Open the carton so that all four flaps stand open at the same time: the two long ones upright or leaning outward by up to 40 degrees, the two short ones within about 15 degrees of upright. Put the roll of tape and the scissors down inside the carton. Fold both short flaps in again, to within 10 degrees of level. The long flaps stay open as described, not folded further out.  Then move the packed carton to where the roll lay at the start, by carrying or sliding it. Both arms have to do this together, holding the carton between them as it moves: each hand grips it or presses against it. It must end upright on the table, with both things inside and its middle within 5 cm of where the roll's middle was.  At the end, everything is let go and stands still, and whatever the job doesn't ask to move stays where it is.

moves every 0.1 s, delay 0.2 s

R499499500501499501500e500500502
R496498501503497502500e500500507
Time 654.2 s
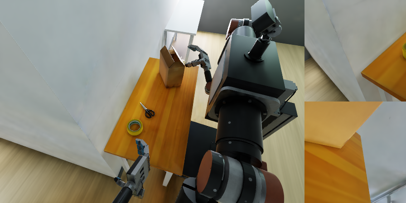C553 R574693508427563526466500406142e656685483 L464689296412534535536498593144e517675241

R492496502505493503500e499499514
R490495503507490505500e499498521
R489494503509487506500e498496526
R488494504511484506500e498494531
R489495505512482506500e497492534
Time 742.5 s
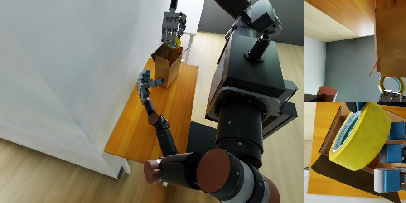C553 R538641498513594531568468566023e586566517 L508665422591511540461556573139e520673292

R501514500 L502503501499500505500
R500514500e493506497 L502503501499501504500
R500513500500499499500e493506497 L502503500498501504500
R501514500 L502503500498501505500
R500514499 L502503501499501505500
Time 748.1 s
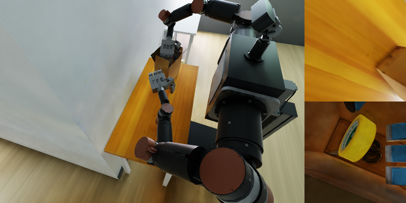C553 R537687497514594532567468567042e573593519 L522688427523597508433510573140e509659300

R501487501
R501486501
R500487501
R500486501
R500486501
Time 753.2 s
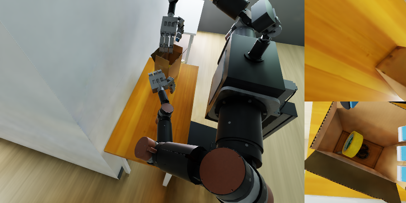C553 R536646496513594531568468566074e583570516 L522688427523597508433510573140e509659300

R494501498498505500513
R496505498500503500533
R493509496501505500532
R493510496501506500513
R499509502502503499500
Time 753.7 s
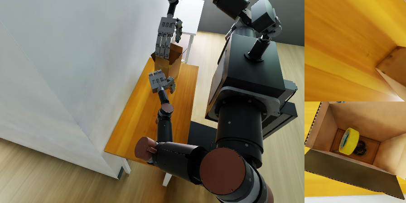C553 R532649495515595528574470560131e583570517 L522688427523597508433510573140e509659300

R505508507504500498500
R506509508504500499500
R506509508503500499500
R504505506
R504503506501500500500
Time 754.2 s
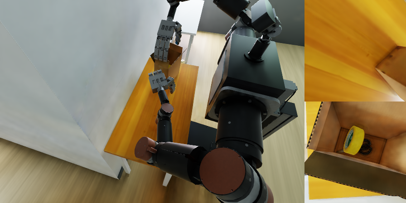C553 R533654497518593533576466555138e584569516 L522688427523597508433510573140e509659300

R506504510502500500500
R507504511
R507505511502500499500
R506504509
R505506507499500500500
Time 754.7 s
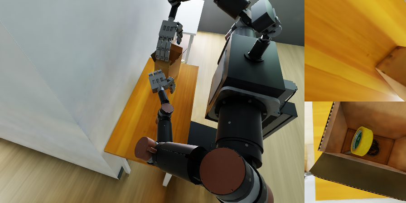C553 R536656501519592536575463554138e585570518 L522688427523597508433510573140e509659300

R505509508497500501500
R506510509496501501500
R505508508497501501500
R503510505494500502500
R502513504490500503500
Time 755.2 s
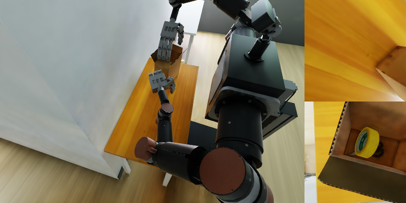C553 R539660506518593532576466555138e585574523 L522688427523597508433510573140e509659300

R502514505490500503500
R502509503494500501500
R499508497494501501494
R497510493492501503494
R499508496495500502500
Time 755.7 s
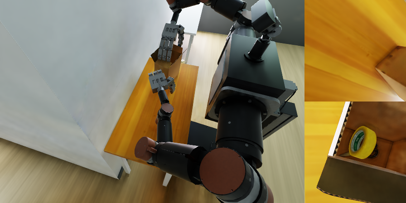C553 R539666507513598517577479560138e584584529 L522688427523597508433510573140e509659300

R498506494496500501493
R496506490494500501492
R498504494496500501500
R498504495497500501495
R497505494496500501495
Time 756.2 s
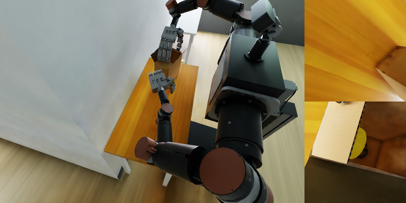C553 R538669504510599508578487561124e583590531 L522688427523597508433510573140e509659300

R497506493496500501494
R497506493497500501500
R497506493497500501495
R498506493496500501495
R500498499499500500507
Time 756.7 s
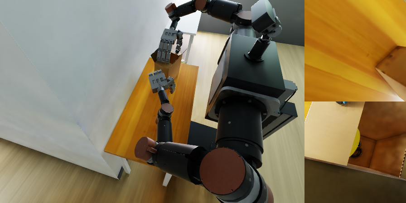C553 R536672500508600501578493562114e582594531 L522688427523597508433510573140e509659300

R502491504502500499507
R502488506503500500500
R502489506503500500500
R503490506503500499513
R504490507504500499513
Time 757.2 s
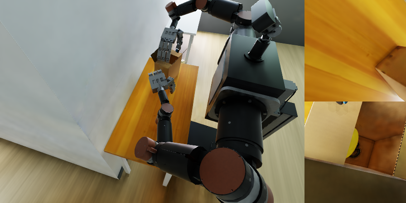C553 R537669501508600502578492562114e583592531 L522688427523597508433510573140e509659300

R503489508504500499506
R503489508503500499500
R503489508503500499500
R502493506
R503494506503500500514
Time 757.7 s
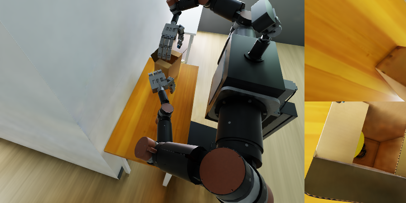C553 R539663505510599508578487561125e585586531 L522688427523597508433510573140e509659300

R504491508504500499514
R504489508503500499507
R504490508504500499500
R504490509504500499500
R503491508503500499500
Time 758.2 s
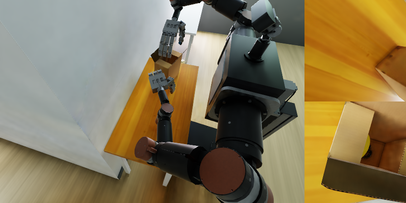C553 R541658509512598514577482560138e587581530 L522688427523597508433510573140e509659300

R501496504
hold
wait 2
R505501507500501500500e504500503
R519503524499506499500e514501512
R536505541498511499500e527502521
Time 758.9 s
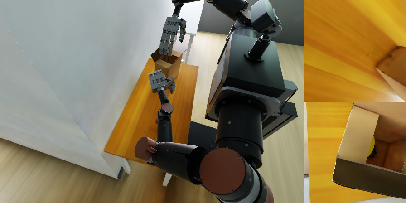C553 R542656512513597518577478560138e590579531 L522688427523597508433510573140e509659300

R551508551497514499500e537503526
R562509553496517499500e544506527
R566510546495518499500e548507525
R562510535495517499500e546508520
R550508524496514500500e537507514
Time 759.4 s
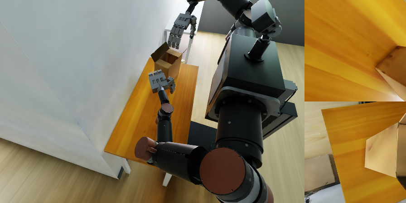C553 R571660538519598507591480538139e607581542 L522688427523597508433510573140e509659300

R531505513497509501500e523505507
R512502504499503500500e509502503
R502500501
hold
hold
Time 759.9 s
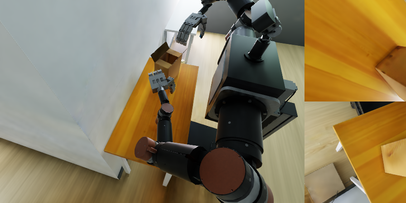C553 R585662544519598500595482526139e620584547 L522688427523597508433510573140e509659300

hold
R493514503504500498500e489504499
R478547509512499494500e464515495
R472570511517496491500e448526490
R481557506514495493500e459523490
R494524500505498497500e483510495
